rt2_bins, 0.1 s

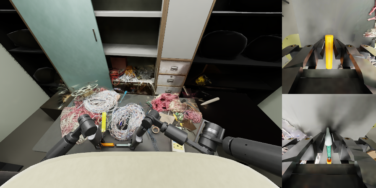R 386 73 20, 1 32 -95, -100 2 -1, 18. L 388 293 22, -1 0 -100, 100 -1 -1, 21. Base. Camera 115 -1 800, 73 0 -68, 0 -100 0

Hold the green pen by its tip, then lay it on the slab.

0 128 125 126 125 129 127 255 128 129 128 128 128 128 220 128 128 128
